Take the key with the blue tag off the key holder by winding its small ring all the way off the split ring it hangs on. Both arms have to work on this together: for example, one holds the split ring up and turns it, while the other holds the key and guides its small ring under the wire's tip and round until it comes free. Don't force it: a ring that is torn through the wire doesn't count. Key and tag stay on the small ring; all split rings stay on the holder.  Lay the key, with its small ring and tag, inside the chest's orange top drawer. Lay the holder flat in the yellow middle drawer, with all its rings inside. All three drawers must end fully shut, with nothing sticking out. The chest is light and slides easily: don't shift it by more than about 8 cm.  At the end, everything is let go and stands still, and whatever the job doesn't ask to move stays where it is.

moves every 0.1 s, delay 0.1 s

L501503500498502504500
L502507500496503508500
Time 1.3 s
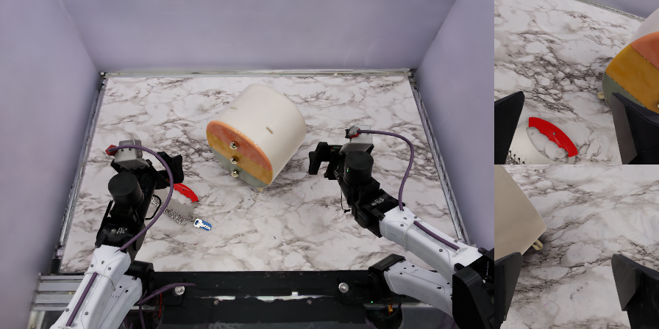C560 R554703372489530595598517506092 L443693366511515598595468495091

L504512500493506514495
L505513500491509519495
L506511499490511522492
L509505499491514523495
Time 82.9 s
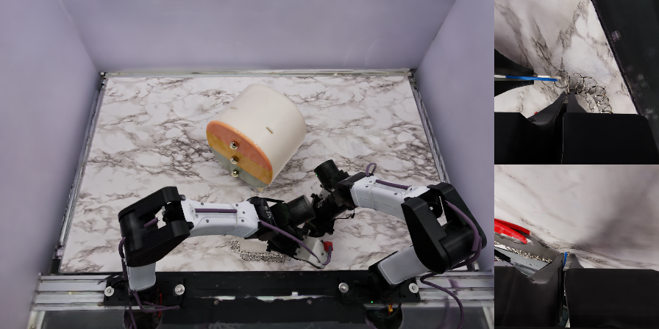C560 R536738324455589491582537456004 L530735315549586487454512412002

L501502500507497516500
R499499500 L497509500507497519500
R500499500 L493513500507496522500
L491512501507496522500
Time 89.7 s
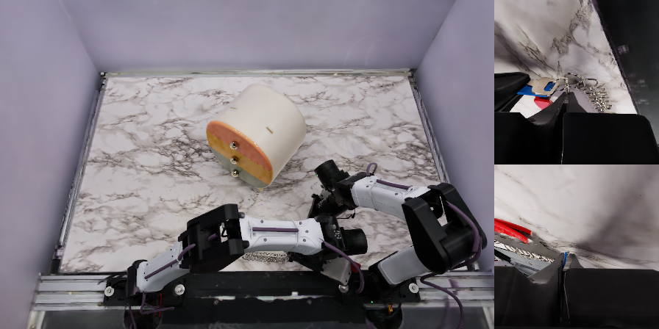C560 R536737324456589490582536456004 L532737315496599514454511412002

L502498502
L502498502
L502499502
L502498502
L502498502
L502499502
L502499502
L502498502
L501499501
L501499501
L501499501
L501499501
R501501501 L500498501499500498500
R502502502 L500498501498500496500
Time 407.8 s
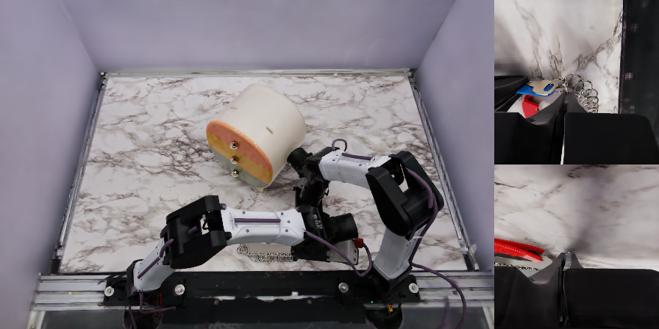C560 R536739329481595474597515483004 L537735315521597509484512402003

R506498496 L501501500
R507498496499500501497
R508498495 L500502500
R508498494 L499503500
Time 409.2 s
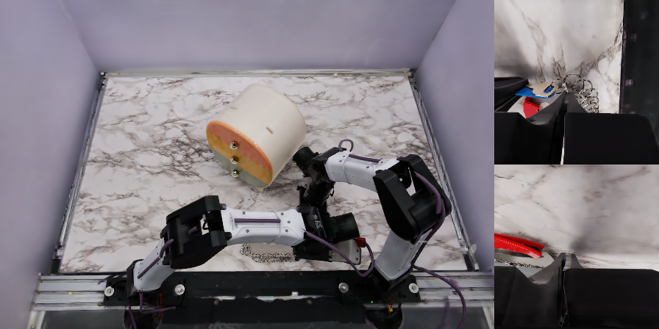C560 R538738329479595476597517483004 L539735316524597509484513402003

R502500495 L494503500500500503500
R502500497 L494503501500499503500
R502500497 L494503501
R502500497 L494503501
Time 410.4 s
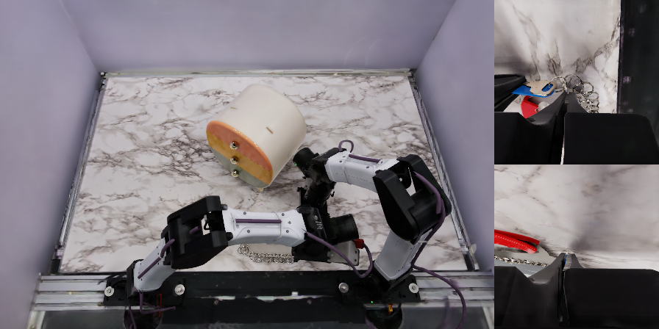C560 R538738328479594474597517483004 L538736315521597508484512402003

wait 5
R501500501
R501499501
hold
R501498501
R501498501
R501497501
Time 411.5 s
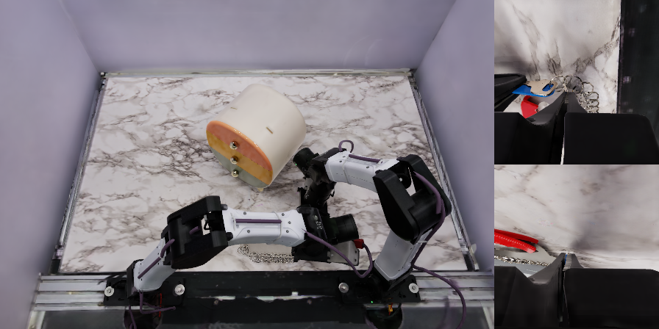C560 R538738327479594474597516483004 L537736315521597508484512402003

R501497502
R501497502
R501497502
R500497502
R500497502
R500497502
R500497502
R499497502
R499498502
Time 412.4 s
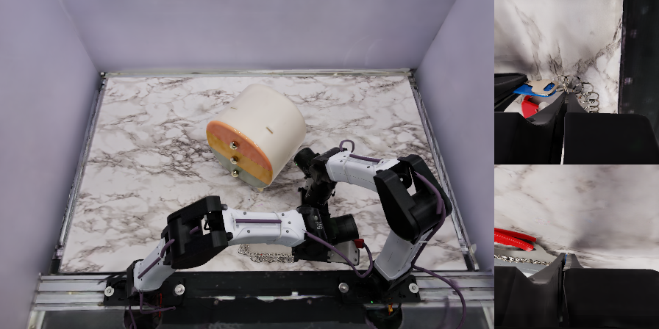C560 R539737327480594473597516483004 L538736315522597509484513402003

R499498502
R499498502
R499498502
R499499501
R499499501
hold
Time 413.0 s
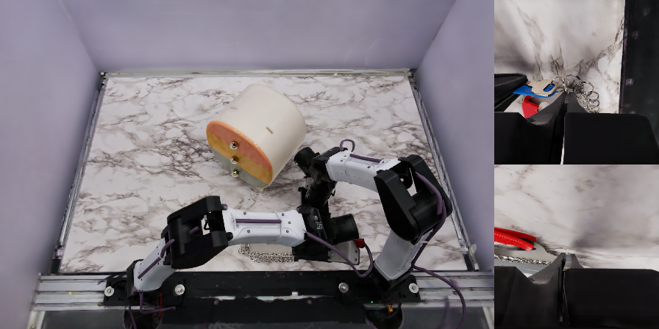C560 R539737328480594474597516483004 L538736316522597510485513402003

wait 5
R499500501
R499501502
R499502502
R498502502
R498503503
R498503503
R498504503
R498505503
R498505503
R498505503
R498505503
R498505503
R498505503
R498504503
R499504502
R499503501
R500503501
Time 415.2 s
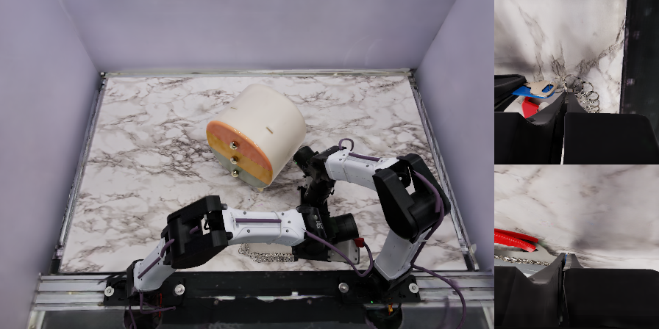C560 R538737328480594474597516483004 L538736316522597509485513402003

R500502501
R501502500
hold
hold
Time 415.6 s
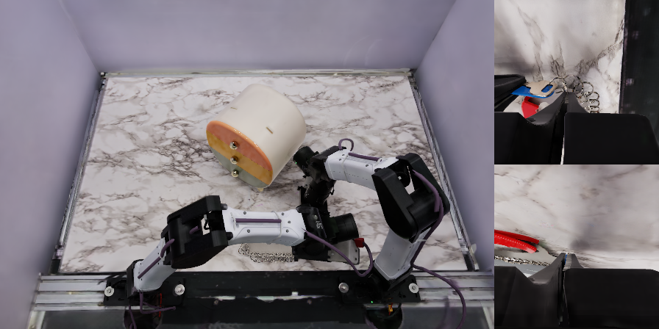C560 R538738328480594473597516483004 L538736316522597509485513402003

hold
hold
hold
hold
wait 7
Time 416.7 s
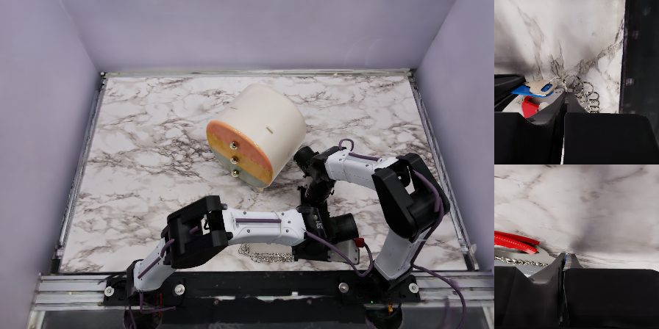C560 R538738328479594474597517483004 L538736316522597509484513402003

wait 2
R500500498
R500500499
R499501499 L500499500
R498501499
R497502499 L500498500
R496502499 L500498501
R496503500 L500498501
R495504500 L500497500
R495504501 L501497500
R495503501 L501497501
R495502501 L502497501
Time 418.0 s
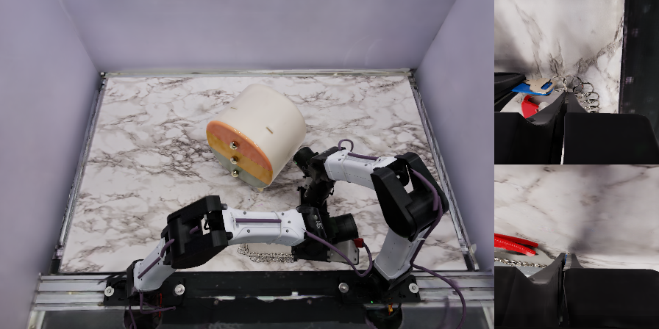C560 R538738328479594473597516482004 L537736316521597509484512402003

R496502501 L502497501
R496502501 L502497501
R496501501 L503497501
R497500501 L504497501
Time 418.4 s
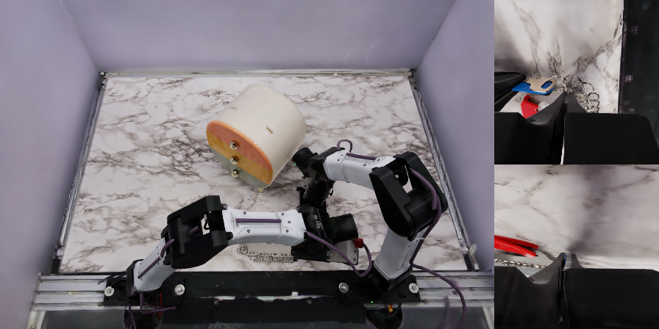C560 R537739328479594473597516482004 L537736315521598508484512402003

R498500502 L504497502
R499499502 L505497502
R500499502 L505497502
R500499502 L505497502
R500499502 L505497502
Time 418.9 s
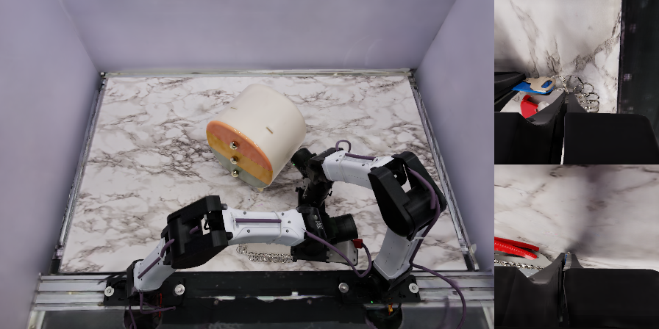C560 R537739328479594473597516482004 L537736315520598508484511402003

R500499502 L504498502
L504498502
L503499502
L502499502
L502499502
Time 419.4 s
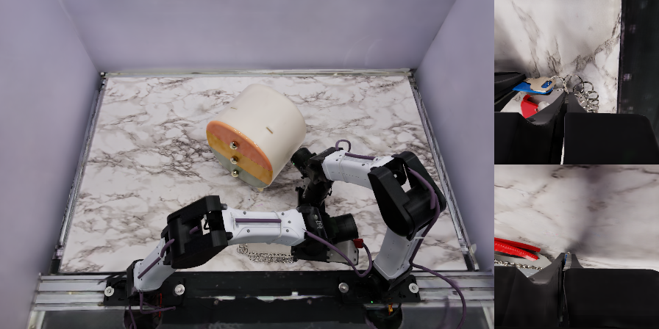C560 R537739328480594473597516482004 L537735315520598508484511402003

L502499502
L502499501
L502499501
L502499501
L502499501
L502499501
L502499501
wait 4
R499500500
R498500500
R497500500 L501499500
R496500500 L501498500
R496500501 L501498500
R496500501 L501498500
R495500500 L501498500
R495500500 L501498500
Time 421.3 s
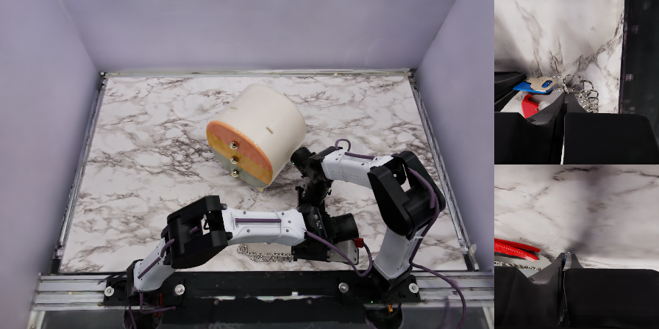C560 R537739329480594473597515482004 L537735316520598509484512402003

R495500500 L501498499
R496500500 L501498499
R496500500 L501498499
R497500500 L501498500
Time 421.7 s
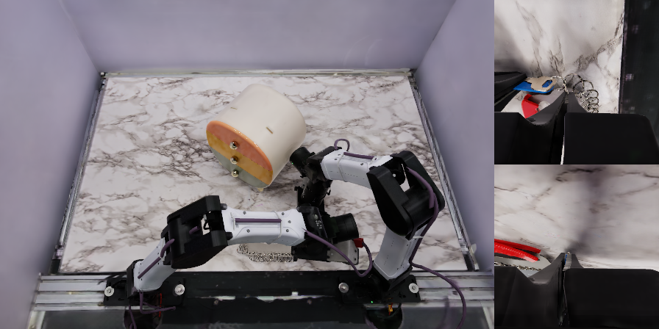C560 R537739329481595474597515483004 L537735316520598509484512402003

R497500501
R498500501
R498500501
R498500501
R498500501
R498500501
R498500501
